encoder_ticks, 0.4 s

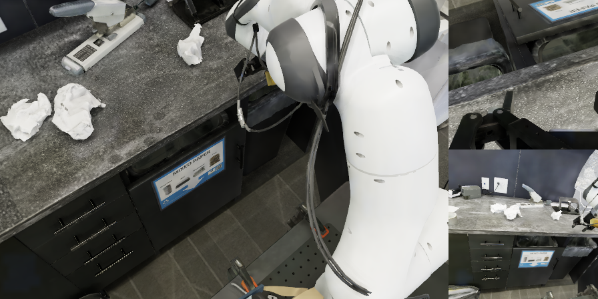R joints -2 29 -21 -119 56 152 -53, 588 -224 42, 33 13 -94, 23 95 22, 88. Camera 6 334 942, 42 -32 -85, -61 -79 0
2025,2373,1813,692,2684,3780,1446,88

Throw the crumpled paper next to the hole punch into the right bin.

2181,2391,1731,707,2548,3864,1657,88
